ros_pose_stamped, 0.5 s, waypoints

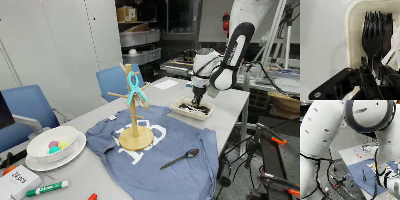R 498 -310 35, 8 -28 -96, 14 95 -26, 16. Camera 344 491 470, 46 -77 -45, -87 -50 -4
pose: {position: {x: 0.4981, y: -0.3099, z: 0.0352}, orientation: {x: 0.065, y: 0.987, z: -0.137, w: 0.051}}
gripper: {position: 0.0162}

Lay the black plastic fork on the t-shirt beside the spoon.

pose: {position: {x: 0.4961, y: -0.3096, z: 0.0359}, orientation: {x: 0.065, y: 0.987, z: -0.137, w: 0.050}}
gripper: {position: 0.0160}
